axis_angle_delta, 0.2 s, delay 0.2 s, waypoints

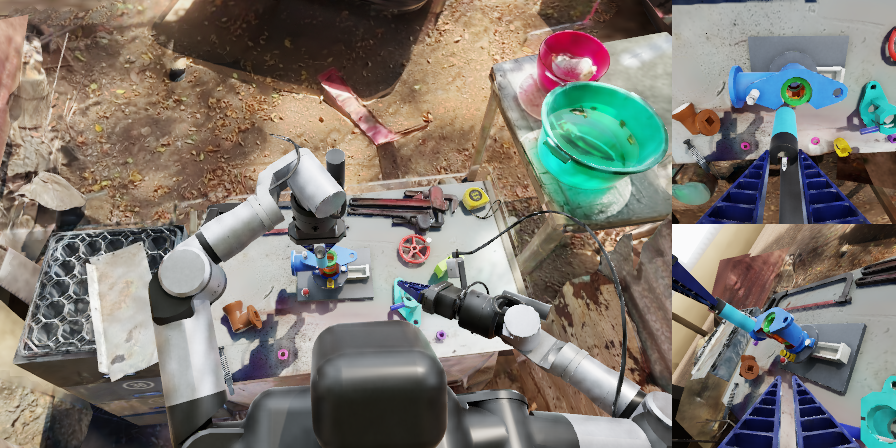R 342 -148 202, 58 75 -33, 41 -61 -67, 12. L 416 45 267, -1 0 -100, 0 -100 0, 28. Camera 18 17 1204, 44 -1 -90, -6 -100 -2

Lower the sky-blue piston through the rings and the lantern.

right position: 0.0 0.0 0.0; rotation: -0.58 0.10 0.81 0.6; gripper: 1.1
left position: 1.3 -0.8 0.1; rotation: 0.41 -0.37 0.83 0.5; gripper: 1.4
